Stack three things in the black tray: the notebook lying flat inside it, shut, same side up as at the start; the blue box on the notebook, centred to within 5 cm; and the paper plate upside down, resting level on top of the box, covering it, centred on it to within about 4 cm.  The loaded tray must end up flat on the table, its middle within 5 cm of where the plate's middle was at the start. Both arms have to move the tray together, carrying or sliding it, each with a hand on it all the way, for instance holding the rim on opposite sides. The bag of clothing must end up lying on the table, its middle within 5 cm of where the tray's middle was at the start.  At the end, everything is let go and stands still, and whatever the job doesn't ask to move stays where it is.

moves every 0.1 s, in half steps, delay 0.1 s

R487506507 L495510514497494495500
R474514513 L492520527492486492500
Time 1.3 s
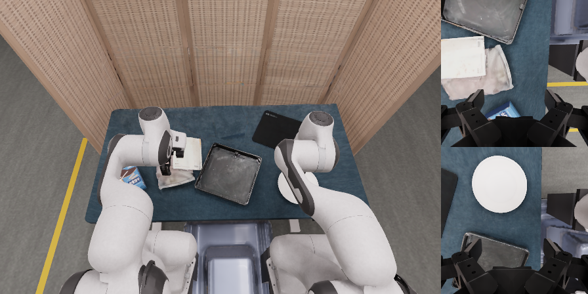C559 R573735363499600499497499400085e571651246 L445735368499600499500499400085e445649252

R439534530499498502500 L481546563480468478494
R407554546499498504500 L471570598471450466494
R377574560498498507500 L461594630461438458492
R364586565496498507500 L452610652453430454500
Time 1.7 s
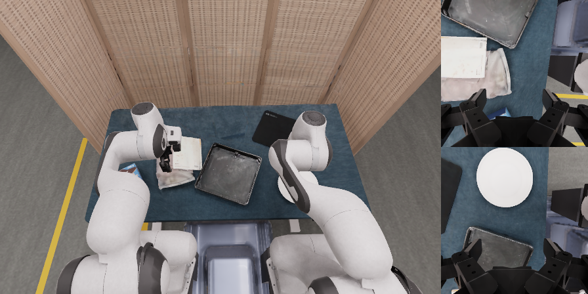C559 R563739369498600501499501400085e571648251 L443740375514599492517489402078e444646267

R361590568494500508500 L449620664449428453492
R360588573494500508500 L450622668449428453495
R359586577494500508500 L453618665447430454492
R359584579494500508500 L455614664449432453500
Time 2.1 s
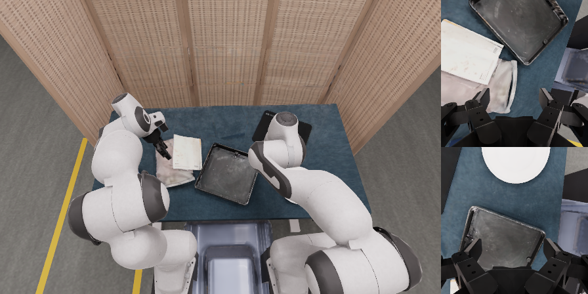C559 R543751378495600502501502400085e569644268 L436755395543589482545462419068e440646304

R357586580494500508500 L455610664450432451492
R356586582494500508500 L453608665450432451500
R355588580494500510500 L451608663452432450492
R353590581492500510500 L448608662452432450500
